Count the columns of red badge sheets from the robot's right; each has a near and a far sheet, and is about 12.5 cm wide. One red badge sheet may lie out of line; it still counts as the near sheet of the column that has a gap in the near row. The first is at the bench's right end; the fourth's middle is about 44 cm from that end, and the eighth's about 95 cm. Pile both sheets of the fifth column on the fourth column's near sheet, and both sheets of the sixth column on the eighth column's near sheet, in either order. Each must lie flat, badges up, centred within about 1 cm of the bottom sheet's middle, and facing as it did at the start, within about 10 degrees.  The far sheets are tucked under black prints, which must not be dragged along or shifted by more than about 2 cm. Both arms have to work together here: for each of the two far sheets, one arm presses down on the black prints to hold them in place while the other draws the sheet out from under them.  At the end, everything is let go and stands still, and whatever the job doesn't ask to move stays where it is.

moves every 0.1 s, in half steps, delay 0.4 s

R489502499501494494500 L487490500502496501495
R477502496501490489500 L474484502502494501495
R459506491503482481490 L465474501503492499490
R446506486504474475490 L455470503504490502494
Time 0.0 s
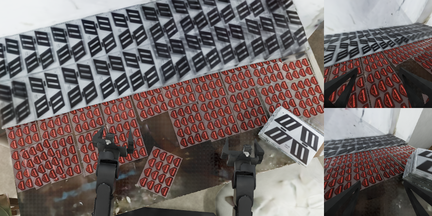C574 R576821312509535593600497492099e576818190 L461819322511535593599499489099e439819203

R445514479501472473488 L457468504505490503491
R447512480504472472494 L460470503505490503494
R443508483504472472490 L459468505506490501491
R442510482504472472493 L459466505506490501494
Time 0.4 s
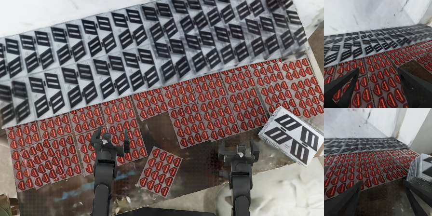C574 R571821312504532595599487500092e577818190 L457817322507534594600499493090e438819203

R440506481505472473489 L458464507506490501491
R441506479504472472493 L459462508506490501494
R441506479504472472490 L458462507506490501491
R442504482505470473494 L459464505506490501494
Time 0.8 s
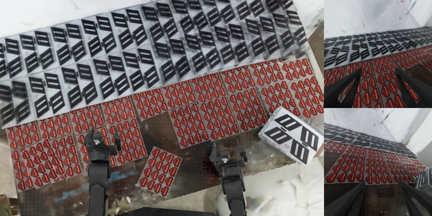C574 R561823309494530595593468517078e583816189 L450812322501533595600500499078e437818203

R441502484505470473490 L459464505506490501491
R442500485506472472493 L460464506506490501494
R442494489508472473489 L459462508506490501491
R440492490507470474493 L459462508506490501494
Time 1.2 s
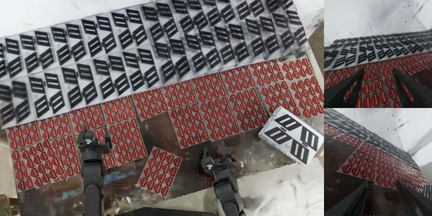C574 R550825307483531594580449532065e587815190 L443807322494530595600500506066e436818203

R442494489505470473490 L459462505505490503491
R445494488508470473494 L459464505505490503494
R443494487508472473489 L459464505506490501491
R441498486505472473493 L459464505506490501494
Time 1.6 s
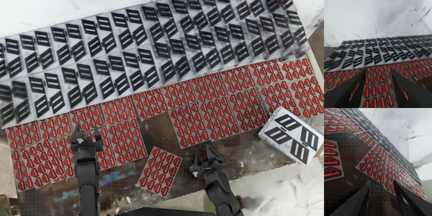C574 R540827304473533591564436542053e591814192 L436803322489529595599501512056e435818204

R440496485507470474489 L459462505506490501491
R443494487507470474494 L459462505506490501494
R446498486505472473490 L459462505506490501491
R445496488508472473493 L459464505505490503494
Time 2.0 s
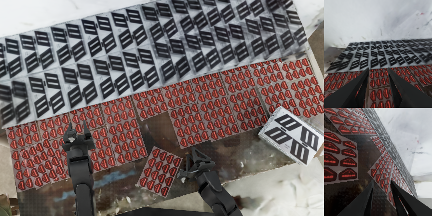C574 R528829301462538585537423551037e594813200 L428798323481526595598501519042e433817207

R441496486507470474489 L459464505505490503491
R442496485507470474493 L459464505506490501494
R441496486507472474491 L460464503506490501491
R438496484506472476494 L460464503505490503494
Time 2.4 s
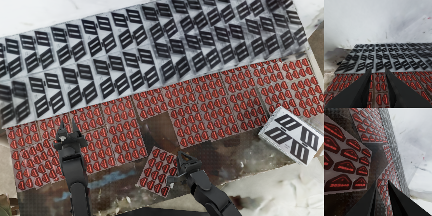C574 R517830299455544578511416553024e595811209 L421793323475524594597501525031e431817209

R438496484506472476494 L460464503505490503491
R433496484506472476500 L458462502506490501494
R453510474500478484495 L458464502505488503493
R478524465494486490500 L460466503505490503500
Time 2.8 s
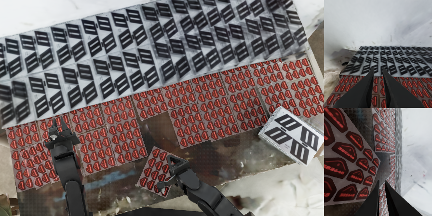C574 R508833296451551571483415550010e595810220 L414788324469522593595500531019e429816212

R497526471495494493500 L473476504504494502500
R502526471494496494500 L471480503502492501494
R507528470493498496500 L473482504503492499494
R508532468492498498500 L470478504504494500500
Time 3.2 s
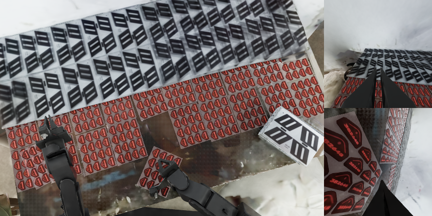C574 R500834293449558564463418544000e592808229 L407782324463519591593500537007e427815215

R509526475492498498500 L478486502
R513524480493498496500 L487494502
R510520482 L494498503
R513524480495500497500 L495500504
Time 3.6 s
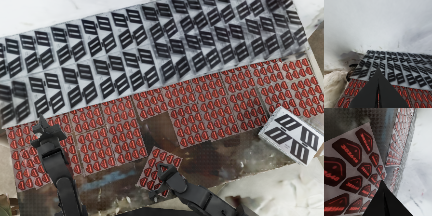C574 R499837290450560562461420546000e592808228 L403778324460517590591500541000e426814217

R510522478495500497500 L495500504
R509522480495498497500 L495498504
R509520480495498497500 L495500502
R511522479493498496500 L495500502
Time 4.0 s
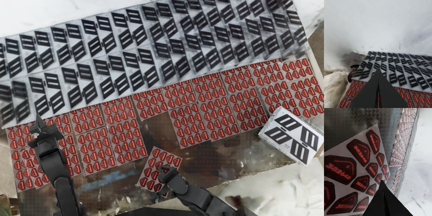C574 R501839288450562561460421547000e593808227 L401777323459516590591500542000e425814217

R509522480493498496500
R506516485
R506516485
R506514485
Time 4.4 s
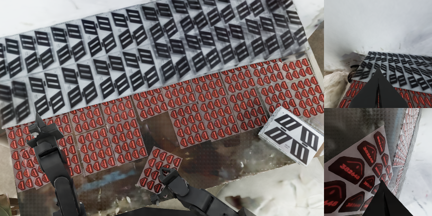C574 R502840286451563560459422548000e594808226 L401777324459516590591500542000e425814218

R506516485
R506514485
R505514487
R505514487
R504514489
R504514489
R503514490
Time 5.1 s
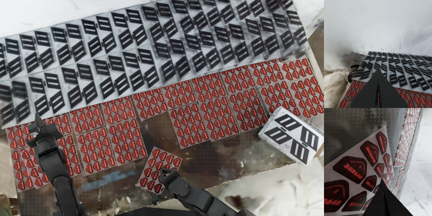C574 R502841286451563560459423548000e594808225 L401777324458517589591500542000e425814218

R509516484
R513520480
R516520466496500495500
R519520456496500495500
R524518436496498495500
R530518423496498495500
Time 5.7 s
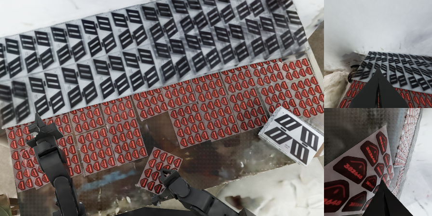C574 R502841285450563560460422548000e595808225 L401777324458517589591500542000e425814218

R532518417494498494500
R532518417494498494500
R529518429496498495500
R526518439496498495500
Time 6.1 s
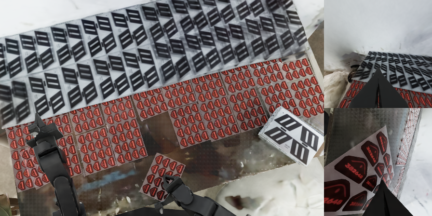C574 R505841278450563560460422548000e599808219 L401777324458517589591500542000e425814218

R509508475499500497500
R494500503500500500500
R483490523504500502500
R476478535507500504500
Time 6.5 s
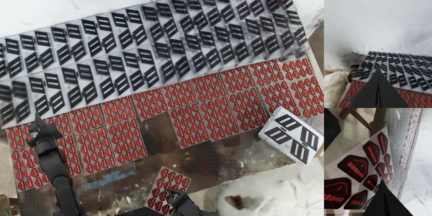C574 R510841265450563559460423549000e605806211 L401777324458517589591500542000e425814218

R485454524515498506515
R487428511521498507515
R495412488528494511533
R501404473533492515522
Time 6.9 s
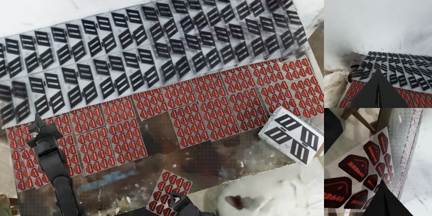C574 R511841264451564559459423549000e606806209 L401777324458517589591500542000e425814218

R509446475519496508513
R496474486506498506500
R489476508506500506500
R489476512506500506500
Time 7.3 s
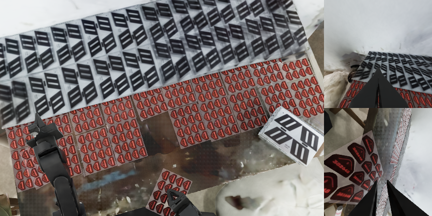C574 R510830264447553566461415536027e607805210 L401777324458517589591500542000e425814218

R487476511506500506500
R487476511506500506500
R493482508504500505500
R495486509
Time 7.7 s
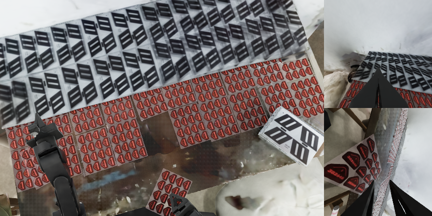C574 R512828260446551567460414533034e612802207 L401777324458517589591500542000e425814218

R496492507
R496492507
R496496503
R496496503
hold
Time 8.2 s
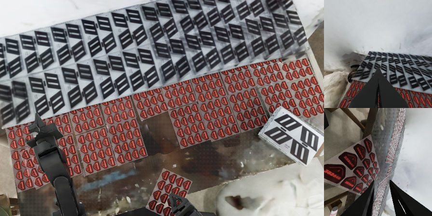C574 R512827260445549568461414532034e612802207 L401777324458517589591500542000e425814218

hold
hold
hold
R507502492501494503500
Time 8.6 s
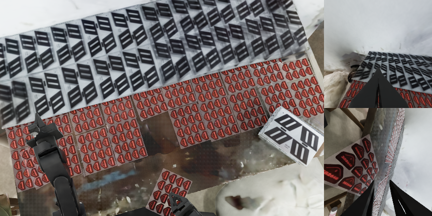C574 R511826261445549568462413531034e612802208 L401777324458517589591500542000e425814218

R515504485502490508500
R538518473505482507500
R558538456504476505500
R569556449501474503500
R565558447500474504500
R563562452502476505506
R560566457503480506506
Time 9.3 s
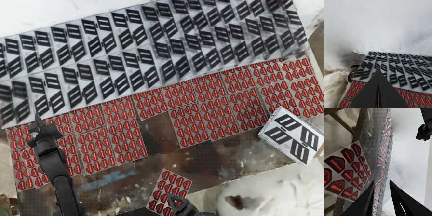C574 R511820259432535564471406521034e617798207 L401777324458517589591500542000e425814218

R547582469502488508506
R537590479503494511500
R524598490503500511500
R507594495501502514500
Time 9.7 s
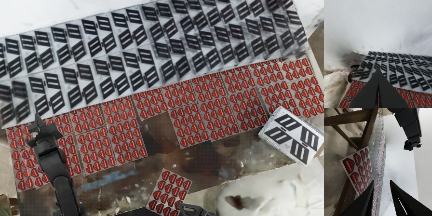C574 R518823251417521551481402508038e627788204 L401777324458517589591500542000e425814218

R483572502498502508500
R473558512496504498500
R465526515498502499492
R461514517498500499492
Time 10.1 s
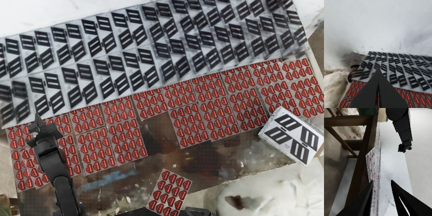C574 R523833249412505548494400500041e625790202 L401777324458517589591500542000e425814218

R473508517499500497489
R482508513499500497495
R494510503499500497469
R497508501498500499472
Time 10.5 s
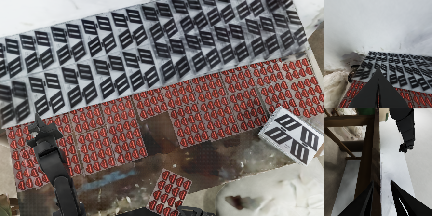C574 R516841251412503548497400501036e617798203 L401777324458517589591500542000e425814218

R503510499499500497486
R504510500
R503510499
R504510500
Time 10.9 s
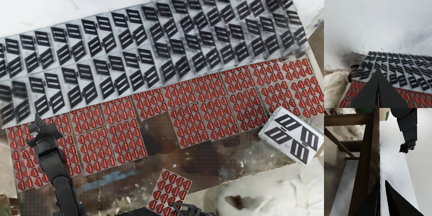C574 R512841253412503548497400500008e614800205 L401777324458517589591500542000e425814218

R503486499
R503464499
R493426505
R485394510500500500499
R466410525502500501499
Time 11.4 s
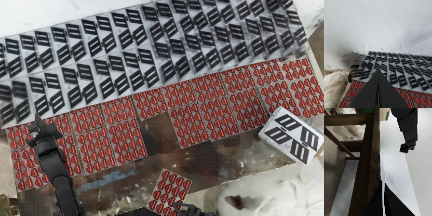C574 R512841254412503548497400501001e614800205 L401777324458517589591500542000e425814218

R449436536504498502499
R443470542500500496499
R456472526
R456468522501498503499
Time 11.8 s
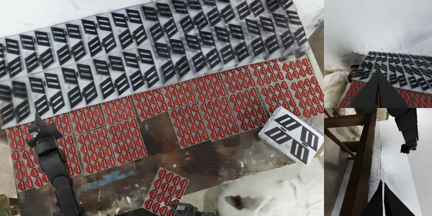C574 R508831255413508548493400503001e616799206 L401777324458517589591500542000e425814218

R451486528496498495499
R431478540498500499499
R452474526
R457488520498498499499
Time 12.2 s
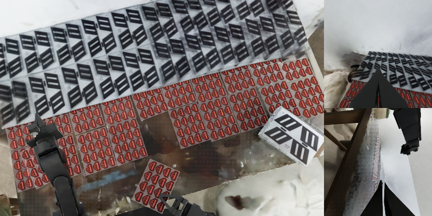C574 R500827261413512548488401504001e611802212 L401777324458517589591500542000e425814218

R453500527495498493499
R435488540498498495499
R448482524
R457494520496500498499
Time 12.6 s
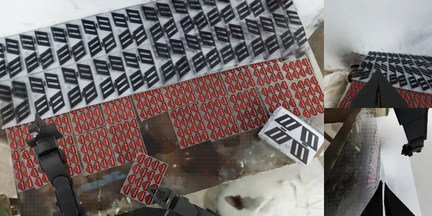C574 R489824267413514547486401505001e602806219 L401777324458517589591500542000e425814218

R453508524493500492499
R439500537495500493499
R449484522
R456494522497498496499
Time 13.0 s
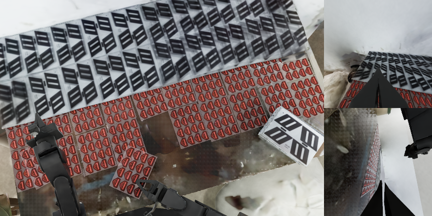C574 R479822273413518547483402506001e593809226 L401777324458517589591500542000e425814218

R452510529494500490499
R439502542498500492499
R451486523
R459496521496498498499
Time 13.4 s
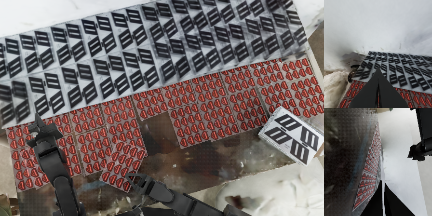C574 R470821279414522546479403508001e583810233 L401777324458517589591500542000e425814218

R453510527493500492499
R439506542494500490499
R448486524
R459496525497500496499
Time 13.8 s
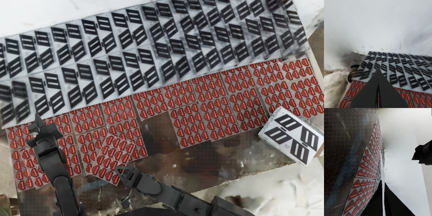C574 R460820285415526545475404509001e573809240 L401777324458517589591500542000e425814218

R462516527495500493499
R459518534495502493499
R457500524497500496499
R478502511e479484523
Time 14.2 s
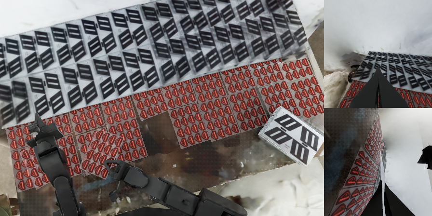C574 R450820290416531544471405511001e563807246 L401777324458517589591500542000e425814218

R496520507e497490514
R504532505
R506540501
R505536498
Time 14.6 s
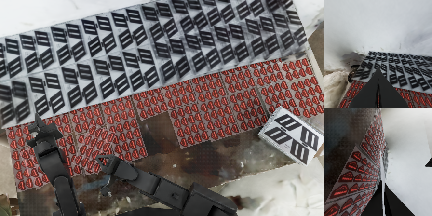C574 R442821295417535544467406513001e555805250 L401777324458517589591500542000e425814218

R502530496
R500528496
R499528493
R499526490e500496504
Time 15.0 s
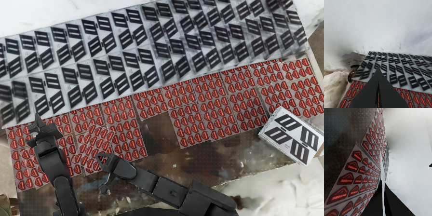C574 R442824297417535544467406513001e554803252 L401777324458517589591500542000e425814218

R497520489e501496507
R500516491
R504504505
R504502502
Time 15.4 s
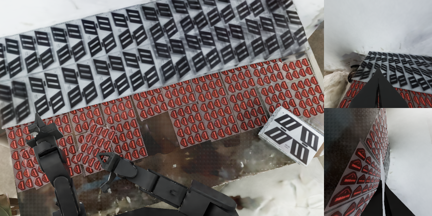C574 R442827298418535544467407513001e554803252 L401777324458517589591500542000e425814218

R504504500
R504504500
R504504500
R504504500
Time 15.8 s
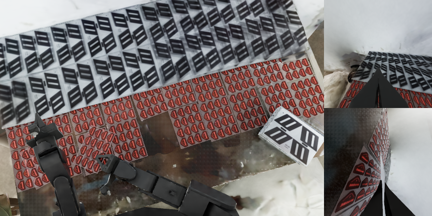C574 R441829296417536543466407513001e554803253 L401777324458517589591500542000e425814218

R503504499
hold
R500512500
R496522500
R497528501
R499524497
R494508494497498496514
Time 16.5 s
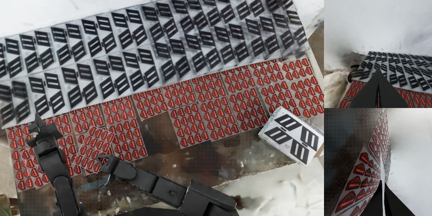C574 R441829296417536543467407513001e554803253 L401777324458517589591500542000e425814218

R493504492495498493510
R490502493496498491518
R487494495496498491510e488482523
R486492497497498489514e486478526
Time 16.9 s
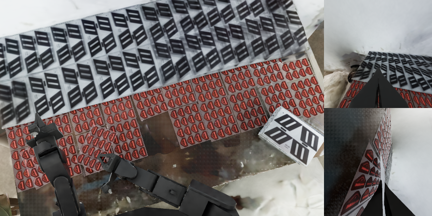C574 R442833298418537544466407514002e554803253 L401777324458517589591500542000e425814218

R487492500500496488509
R496490491497498496505
R506488485
R517486482
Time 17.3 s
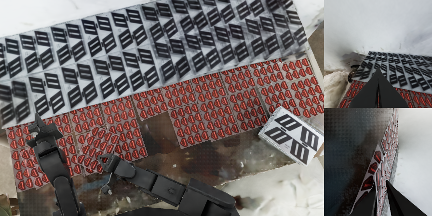C574 R443837297422547542457412519021e553801255 L401777324458517589591500542000e425814218

R525490479
R542502482
R544508478
R534494475
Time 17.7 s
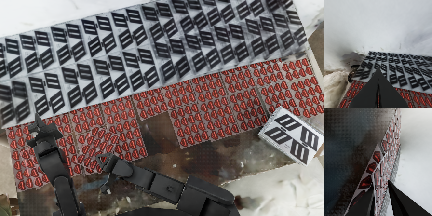C574 R442835296423549541454413519027e553800257 L401777324458517589591500542000e425814218

R527482476e536500497
R527450483e537492507
R531432489
R545436518505504503500
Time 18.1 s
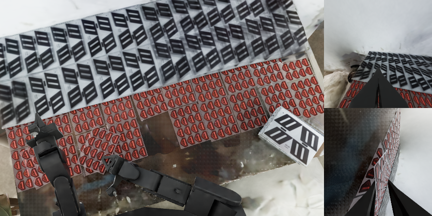C574 R449835294423550541454413519027e559800256 L401777324458517589591500542000e425814218

R559458539504510505500
R572492544500512500500
R577504547499512497494
R571498545499512497494
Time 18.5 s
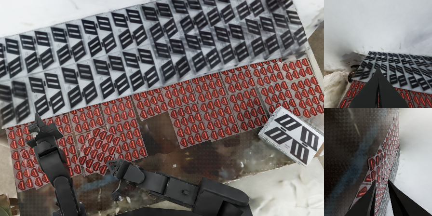C574 R454828290424551540453414520027e565800256 L401777324458517589591500542000e425814218

R568494546500510500500
R568496546500510500500
R574500547499512497500
R573500546499512497500
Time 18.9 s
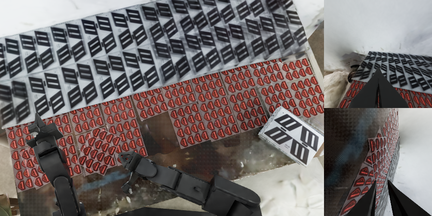C574 R466827298427552545454415524024e574798256 L401777324458517589591500542000e425814218

R572500548501512498493
R573502549499512497493
R574504547499512497495
R579506552500514496500
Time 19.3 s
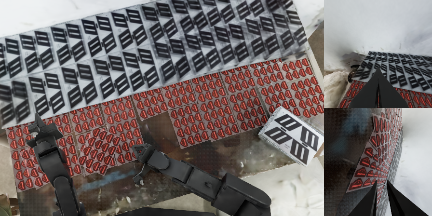C574 R478828305431553548455415528021e582796255 L401777324458517589591500542000e425814218

R581510551498514495500
R578508549497514496500
R579506552499514497494
R579506552499514497495
